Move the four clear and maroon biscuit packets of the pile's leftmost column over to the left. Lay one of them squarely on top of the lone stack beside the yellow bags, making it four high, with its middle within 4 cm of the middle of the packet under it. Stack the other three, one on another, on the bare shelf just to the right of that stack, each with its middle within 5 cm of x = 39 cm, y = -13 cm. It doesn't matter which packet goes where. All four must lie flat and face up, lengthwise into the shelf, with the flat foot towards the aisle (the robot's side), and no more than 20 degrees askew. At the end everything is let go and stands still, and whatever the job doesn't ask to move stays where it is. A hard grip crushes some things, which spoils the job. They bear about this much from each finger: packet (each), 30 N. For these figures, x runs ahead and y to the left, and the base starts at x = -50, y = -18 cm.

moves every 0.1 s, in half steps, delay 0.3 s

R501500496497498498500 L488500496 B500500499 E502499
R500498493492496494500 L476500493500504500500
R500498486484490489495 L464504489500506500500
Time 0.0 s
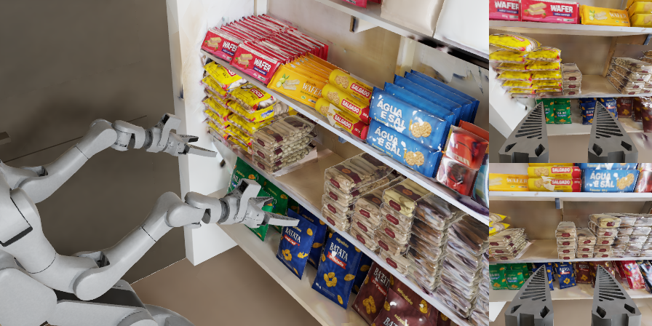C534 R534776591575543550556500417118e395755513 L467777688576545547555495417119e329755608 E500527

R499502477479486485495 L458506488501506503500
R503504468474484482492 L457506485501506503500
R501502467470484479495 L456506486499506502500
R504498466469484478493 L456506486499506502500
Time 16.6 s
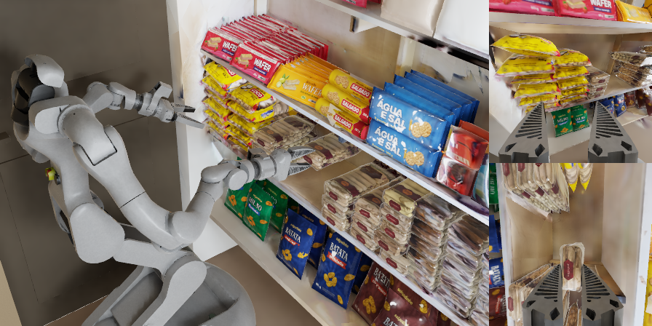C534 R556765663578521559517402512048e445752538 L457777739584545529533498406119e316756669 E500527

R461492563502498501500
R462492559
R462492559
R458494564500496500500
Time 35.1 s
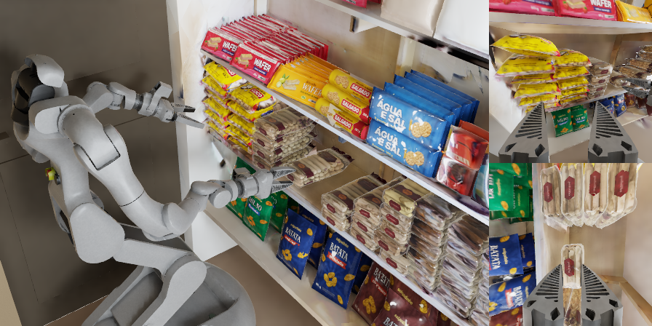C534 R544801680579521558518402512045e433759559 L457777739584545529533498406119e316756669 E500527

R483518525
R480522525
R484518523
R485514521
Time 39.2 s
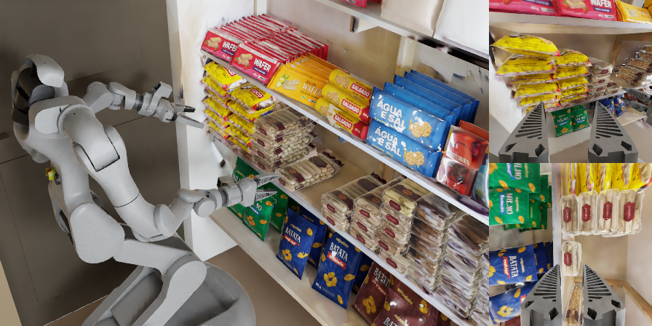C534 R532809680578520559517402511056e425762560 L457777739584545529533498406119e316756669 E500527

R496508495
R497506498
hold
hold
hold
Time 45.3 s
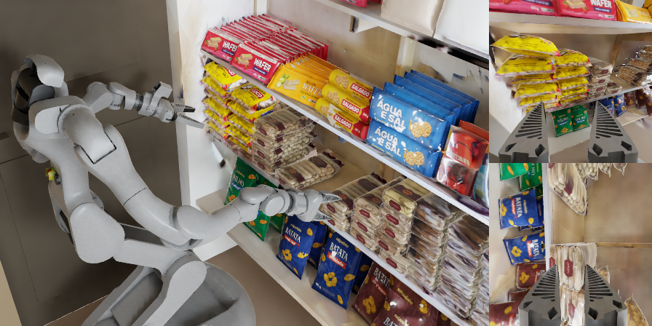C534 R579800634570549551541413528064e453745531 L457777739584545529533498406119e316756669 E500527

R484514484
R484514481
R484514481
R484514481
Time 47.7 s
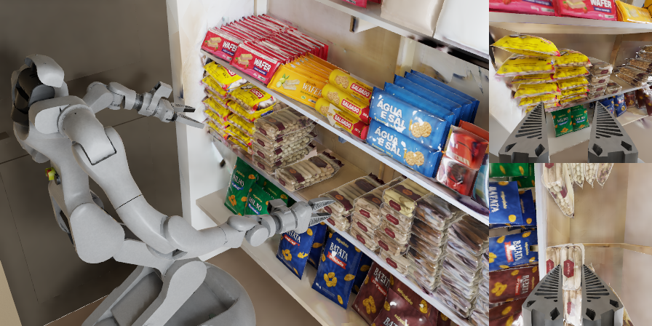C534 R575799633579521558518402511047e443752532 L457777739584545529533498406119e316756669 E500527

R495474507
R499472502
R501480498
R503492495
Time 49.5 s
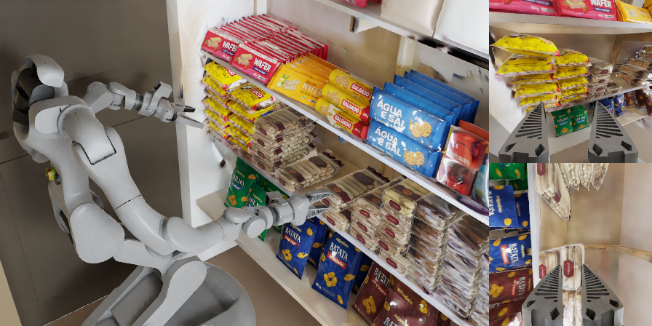C534 R572794638579521557517402512047e442752532 L457777739584545529533498406119e316756669 E500527

R465488558
R465486558502496501500
R467486558
R463488564
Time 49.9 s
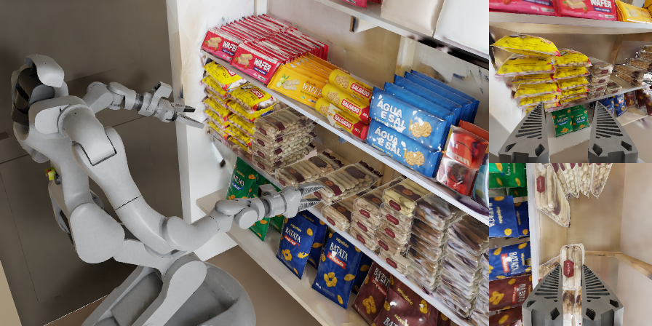C534 R564792649579521558518402512047e440754536 L457777739584545529533498406119e316756669 E500527

R465488561
R467488558
R463494564
R465496558
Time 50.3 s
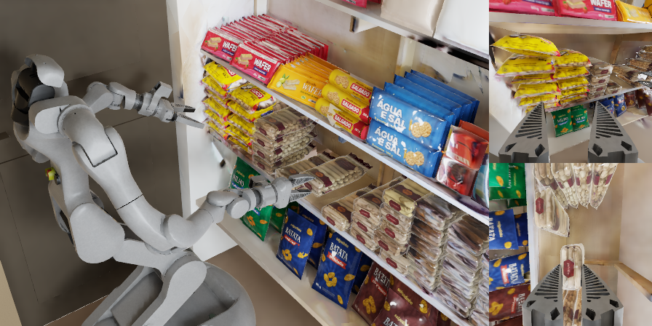C534 R558791659579521558518402512047e439756542 L457777739584545529533498406119e316756669 E500527

R467498558
R464502563
R465502558
R467498558
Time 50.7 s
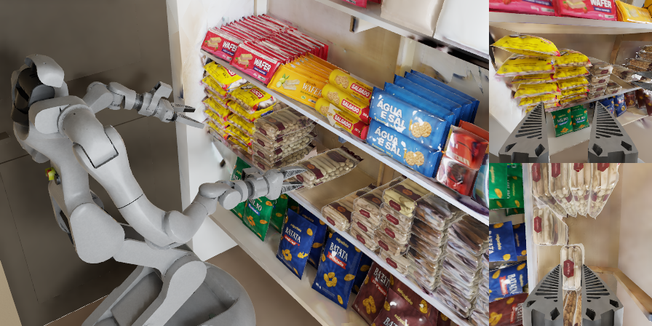C534 R551791669579521558518402512047e437758549 L457777739584545529533498406119e316756669 E500527

R466500559500498500500
R465500558
R472502547
R478508538
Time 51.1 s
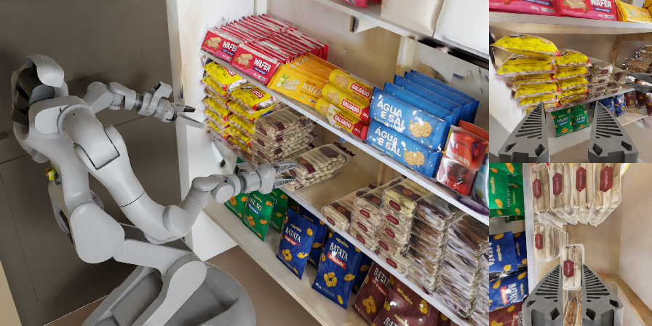C534 R546792679578522558518402512047e435759555 L457777739584545529533498406119e316756669 E500527

R483504532
R485502529
R486500524
R490496518
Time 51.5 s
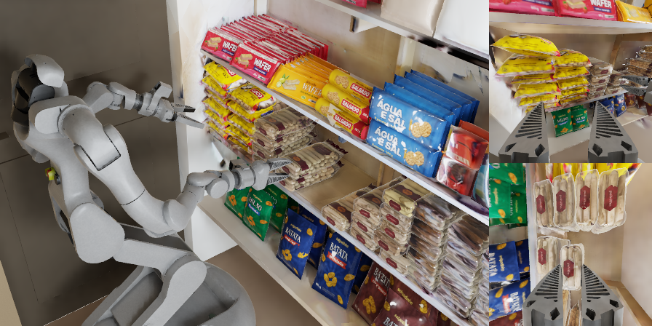C534 R542795685578522558519403512047e433759562 L457777739584545529533498406119e316756669 E500527

R494498513
R495502511
R492506511
R491508513
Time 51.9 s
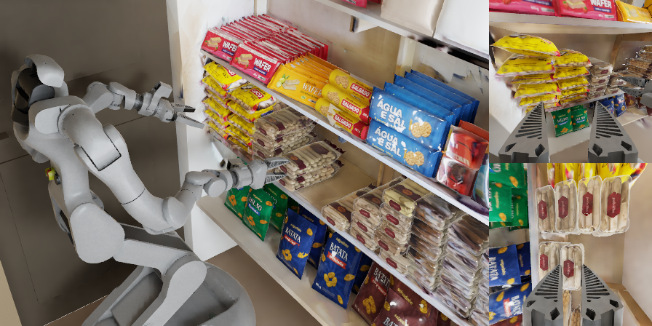C534 R541796687578522558518402512047e432759564 L457777739584545529533498406119e316756669 E500527

R491506513
R492502511
R494498513
R494496513
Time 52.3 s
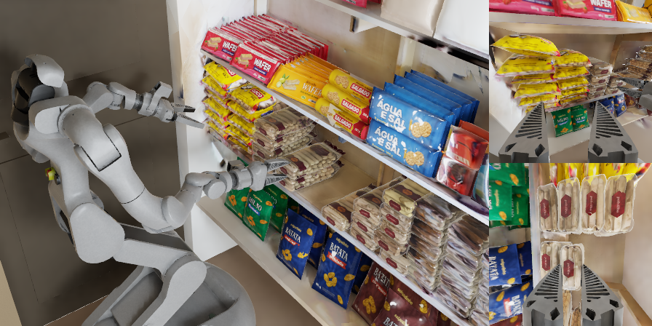C534 R541798687579522558518402513047e431759565 L457777739584545529533498406119e316756669 E500527

R492496511
R495496507
R497498505
R498498503
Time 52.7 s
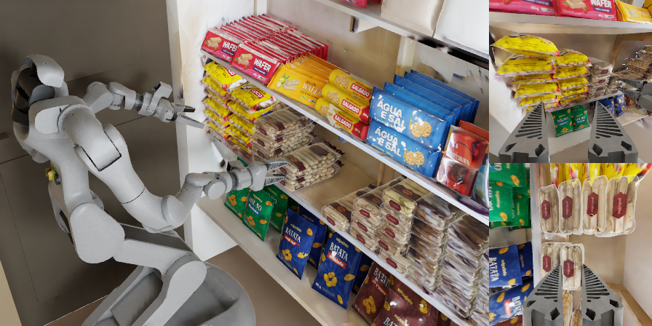C534 R540798688578522558518402512047e431759566 L457777739584545529533498406119e316756669 E500527

hold
hold
hold
R500500500500498500514
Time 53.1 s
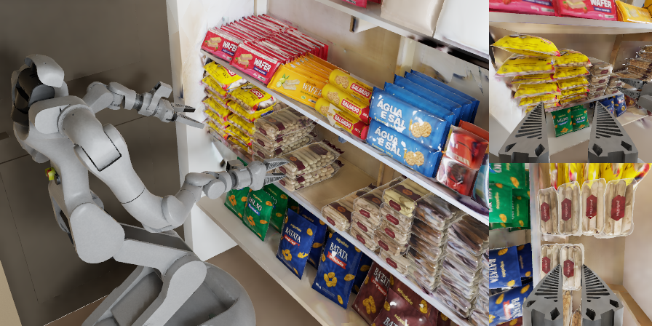C534 R540797688578521559518402512047e431759566 L457777739584545529533498406119e316756669 E500527

R500500500500498500511
R501500498500500500507
hold
hold
hold
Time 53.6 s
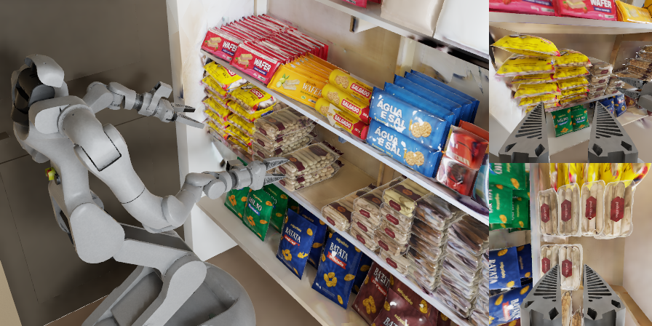C534 R539797689577521560518402512057e431759565 L457777739584545529533498406119e316756669 E500527

R494502488
R485502480
R478506472
R478508472
R478510475
R483512479
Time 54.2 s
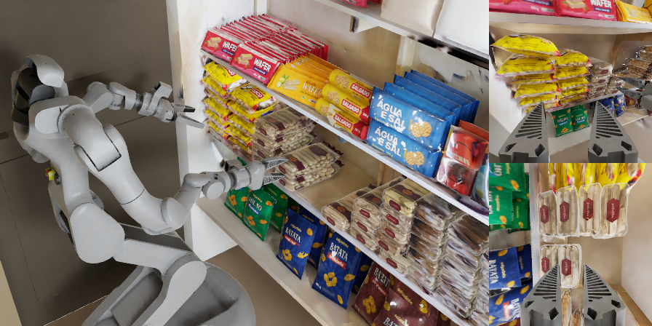C534 R537796687578520560517402511057e430760563 L457777739584545529533498406119e316756669 E500527

R485510483
R487510484
R487510486
R487510486
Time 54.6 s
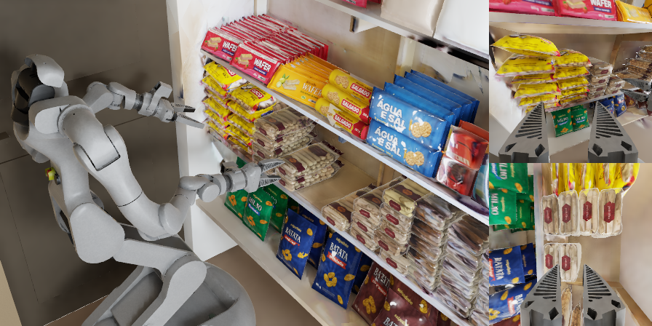C534 R535796684578520560517402511057e429761558 L457777739584545529533498406119e316756669 E500527

R486508485
R487508486
R492510490
R496510495
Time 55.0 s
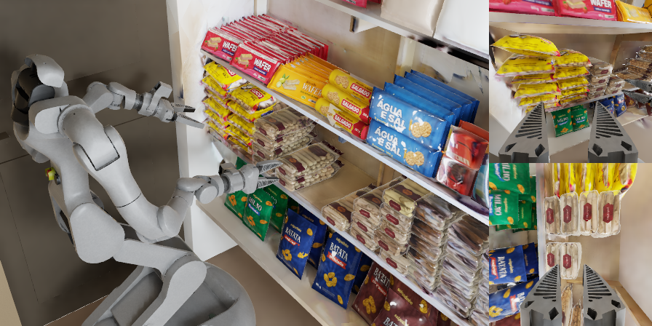C534 R533796682578520560517402511057e428761556 L457777739584545529533498406119e316756669 E500527

R496508495
R498508496
R498506496
R498506496
R498504496
hold
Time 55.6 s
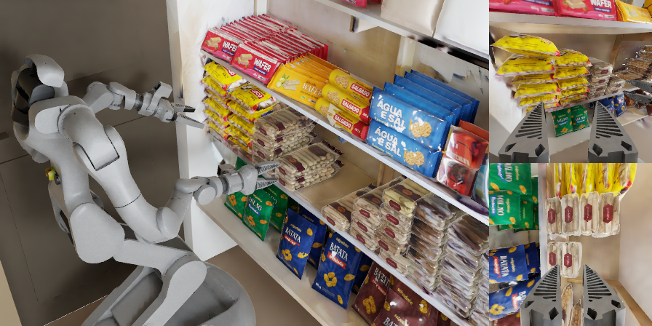C534 R532796681578521560518402511057e428761555 L457777739584545529533498406119e316756669 E500527

hold
hold
R508502489
R516506480499500502500
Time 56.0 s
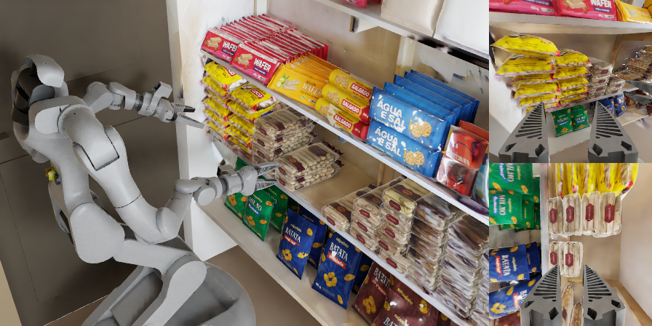C534 R532797680578521559518402512057e428761554 L457777739584545529533498406119e316756669 E500527

R532510461497500505500
R542514446495500507500
R535510454497502505500
R534512455495502507500
R540514450497500508500
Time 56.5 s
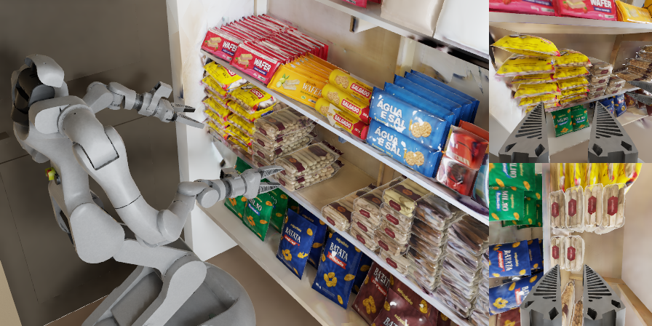C534 R537799674577524559520403514057e430760550 L457777739584545529533498406119e316756669 E500527

R545514441495500507500
R544518440494500508506
R545516441494500508506
R545514441495500507500
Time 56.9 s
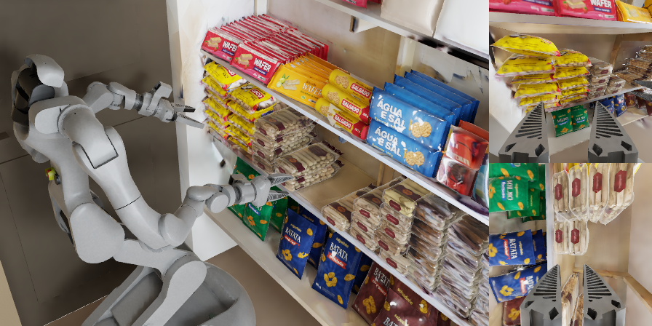C534 R544802664576529557524404517057e434759543 L457777739584545529533498406119e316756669 E500527

R544514440495500507500
R544514440495500507500
R545514439495502507500
R547516440495502507500
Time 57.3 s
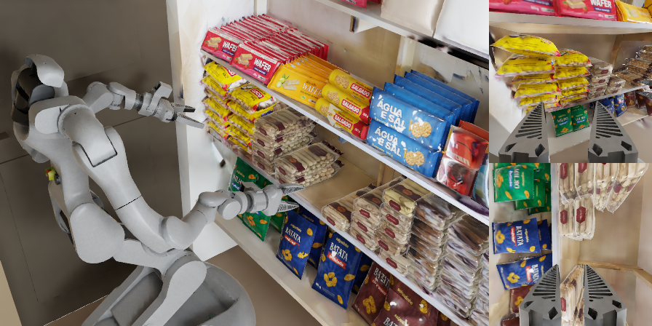C534 R554806651575536556530407521061e439755536 L457777739584545529533498406119e316756669 E500527

R547514443495500507500
R544512448495500507500
R529502469
R528496481500500500505
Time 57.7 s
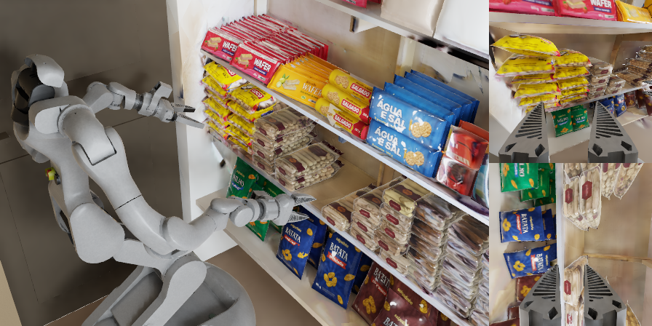C534 R562809641573541554534409524061e441753532 L457777739584545529533498406119e316756669 E500527

R530494482502500501505
R534492480
R530490484
R525490488
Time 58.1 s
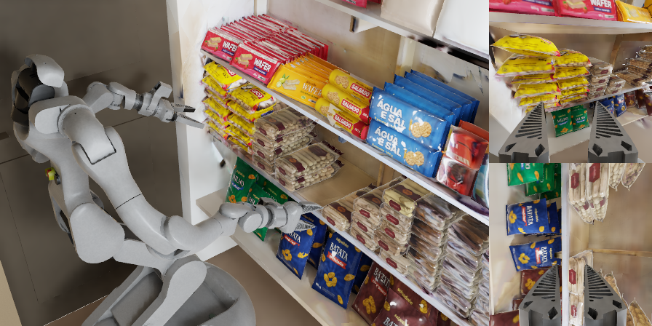C534 R567812634572544553536410526064e444750530 L457777739584545529533498406119e316756669 E500527

R518486495
R516486499
R517488497
R519488496
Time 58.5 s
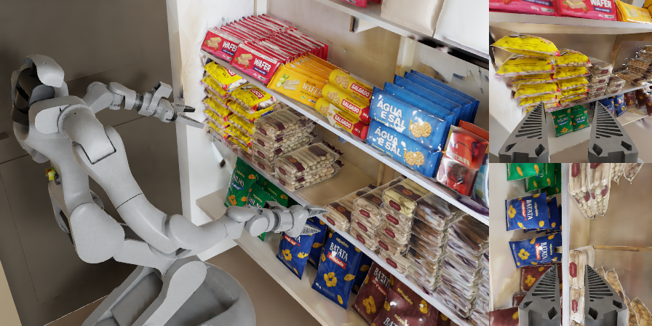C534 R570813632572544553536410526064e445750530 L457777739584545529533498406119e316756669 E500527

R519486496
R519486496
R517486497
R512486501
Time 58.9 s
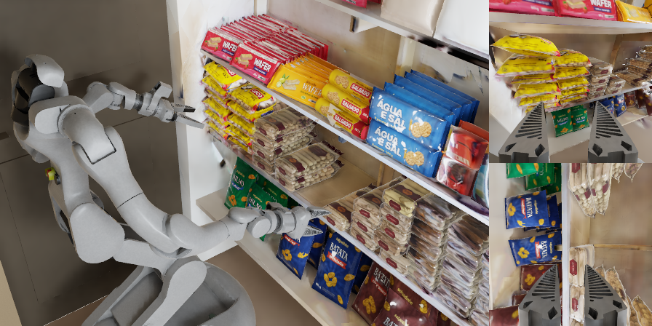C534 R572813630572544553536410526064e446749530 L457777739584545529533498406119e316756669 E500527

R508486503
R507486505
R507486505
R505490503
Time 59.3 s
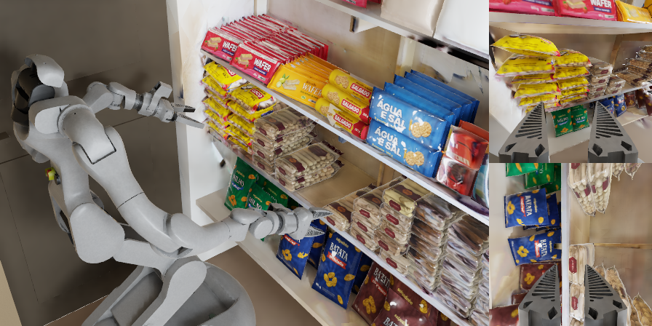C534 R573813630572544553536410526064e446749530 L457777739584545529533498406119e316756669 E500527

R503494502
R502496501
hold
hold
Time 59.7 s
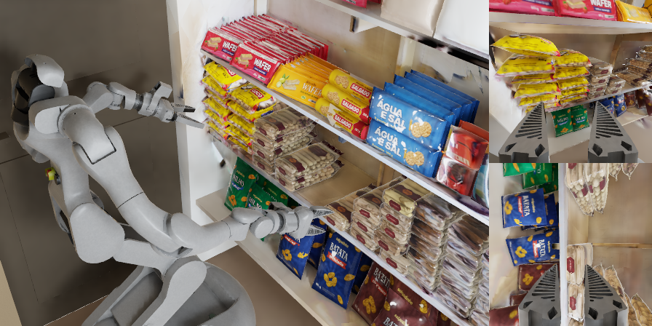C534 R573811630572543553536410525064e446749530 L457777739584545529533498406119e316756669 E500527

R503498502499500502500
R507498505
R511500508498500503500
R514504512
R514508519498500503500
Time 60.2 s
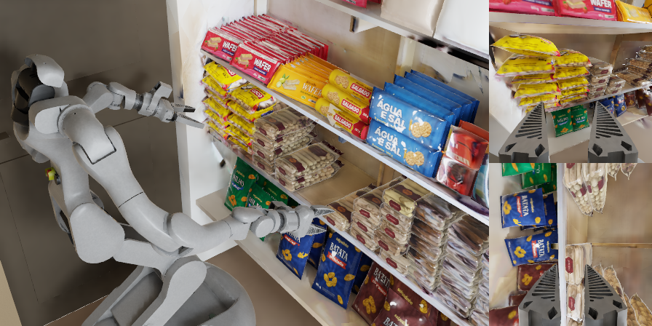C534 R575810630573543553536410525064e447749531 L457777739584545529533498406119e316756669 E500527

R514514519
R510514517498498503500
R505512513
R499516509
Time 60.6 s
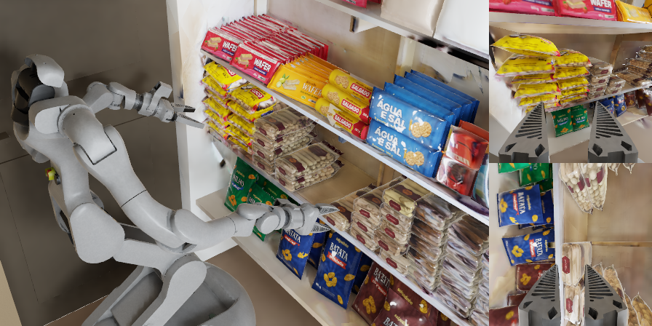C534 R579811632572545552538411525064e449748534 L457777739584545529533498406119e316756669 E500527

R494524505
R492522504
R491520503
R486516500
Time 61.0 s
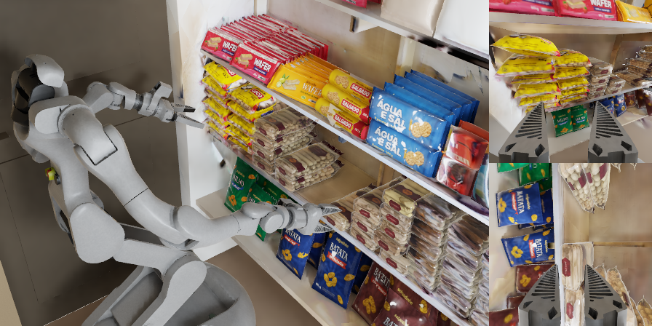C534 R580814633572546552538411526065e450749538 L457777739584545529533498406119e316756669 E500527

R480516494
R478514490
R480514484
R481514482
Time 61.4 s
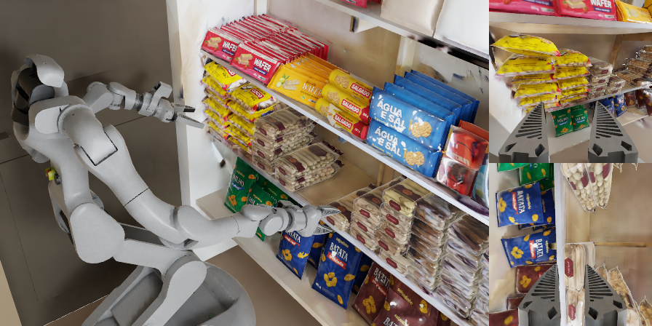C534 R579814634572545553538411525065e450749538 L457777739584545529533498406119e316756669 E500527

R481514482
R491506489502502494500
R498498496510502485500
R499498502514500480500
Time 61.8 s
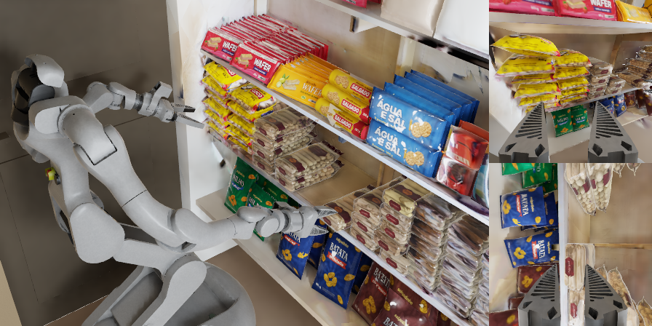C534 R576814632571545553537411526066e448750535 L457777739584545529533498406119e316756669 E500527

R495504507513500482500
R495512511513500482500
R491518516513498482500
R493514514507498490495
